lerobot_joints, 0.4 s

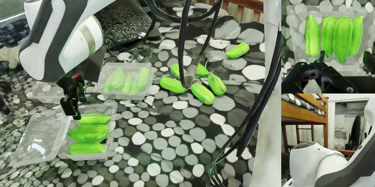R joints 61 13 0 -127 -1 141 -33, 267 481 178, 0 0 -100, -100 -8 0, 69. Camera -250 176 724, 72 16 -67, 13 -99 -10
{"j1.pos": 61.2, "j2.pos": 13.0, "j3.pos": -0.4, "j4.pos": -127.0, "j5.pos": -1.2, "j6.pos": 141.0, "j7.pos": -33.2, "grip.pos": 78}

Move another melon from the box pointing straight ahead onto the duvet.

{"j1.pos": 61.8, "j2.pos": 20.0, "j3.pos": -0.2, "j4.pos": -129.3, "j5.pos": -1.6, "j6.pos": 150.2, "j7.pos": -31.5, "grip.pos": 71}
